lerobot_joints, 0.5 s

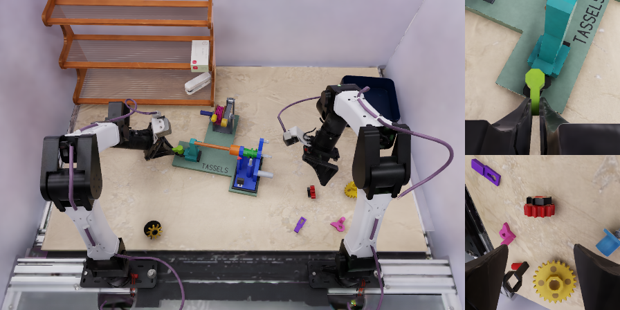R joints 5 117 89 -87 -19 -77, 272 -258 80, -43 29 -86, 86 -15 -48, 69. L joints 3 108 61 -25 59 69, 368 193 50, 20 -85 -49, -97 -23 1, 9. Camera -154 12 966, 48 -1 -88, 0 -100 1
{"right_j1.pos": 4.7, "right_j2.pos": 116.6, "right_j3.pos": 89.3, "right_j4.pos": -87.1, "right_j5.pos": -19.0, "right_j6.pos": -76.6, "right_grip.pos": 78, "left_j1.pos": 2.7, "left_j2.pos": 108.3, "left_j3.pos": 61.3, "left_j4.pos": -24.7, "left_j5.pos": 58.7, "left_j6.pos": 68.7, "left_grip.pos": 10}

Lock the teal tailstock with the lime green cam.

{"right_j1.pos": 4.7, "right_j2.pos": 116.6, "right_j3.pos": 89.3, "right_j4.pos": -87.1, "right_j5.pos": -19.0, "right_j6.pos": -76.6, "right_grip.pos": 78, "left_j1.pos": -1.5, "left_j2.pos": 95.4, "left_j3.pos": 39.9, "left_j4.pos": 14.2, "left_j5.pos": 41.9, "left_j6.pos": 31.5, "left_grip.pos": 0}
